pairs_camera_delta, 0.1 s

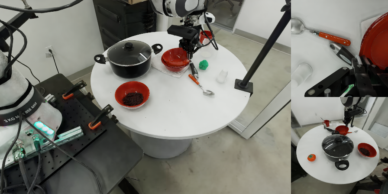R 228 -206 778, 13 72 68, -65 -46 61, 4. Camera 574, -3 -65 -76

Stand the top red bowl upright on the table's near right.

position x=+12 y=-14 z=-32 rotation rx=+7.6 ry=-6.3 rz=+4.3 grip=-4
